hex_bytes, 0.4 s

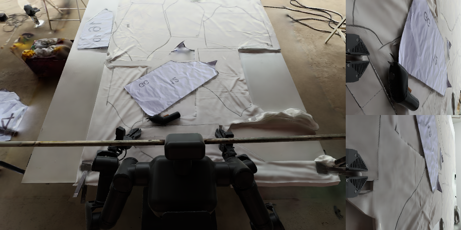R 300 1158 558, -9 49 87, 99 1 11, 10. L -228 1124 544, 38 54 75, 89 -2 -45, 10. Camera 1166, 0 86 51, 100 0 0

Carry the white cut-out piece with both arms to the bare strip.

7FF7FF8007FA7FD7F6FFF800808808800800800FFF
